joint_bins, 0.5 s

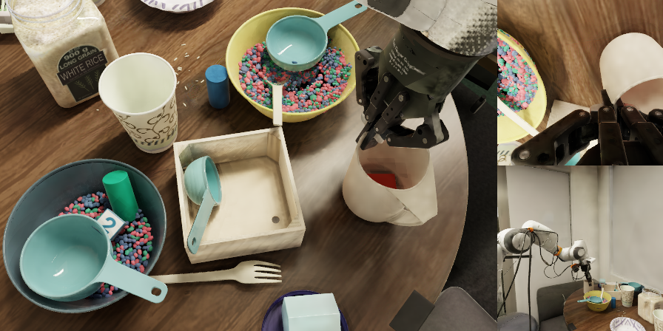R joints 17 11 5 -106 -12 126 44, 617 213 91, 20 -7 -98, 27 96 -2, 5. Camera 900 325 553, -30 -34 -89, -74 67 -1

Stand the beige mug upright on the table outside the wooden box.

126 128 130 128 128 128 128 0
